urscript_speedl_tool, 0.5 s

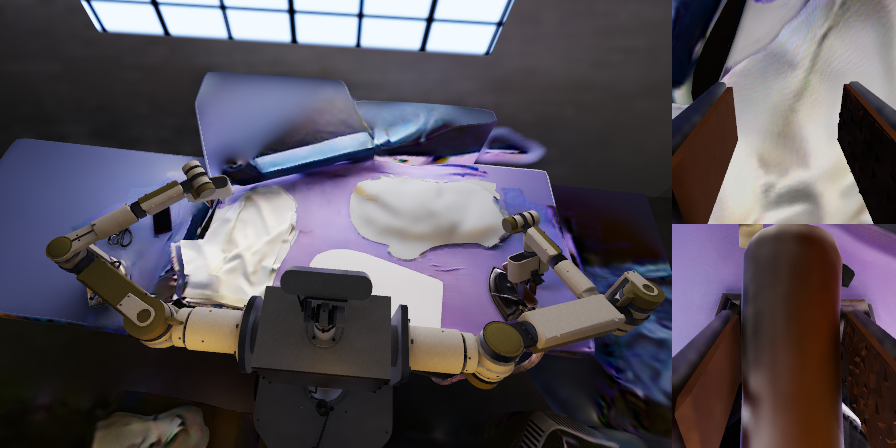R 701 1216 411, 20 81 -55, -94 -1 -35, 39. L -410 1101 708, -7 96 25, 97 1 23, 42. Camera 1323, 2 87 49, 100 -2 0

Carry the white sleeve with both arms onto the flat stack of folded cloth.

speedl(in_tool([0.040, 0.008, -0.071, 0.00, 0.00, 0.01]), a=5) # right
rq_move(0) # right
speedl(in_tool([0.000, 0.000, 0.000, 0.00, 0.00, 0.00]), a=5) # left
rq_move(132) # left
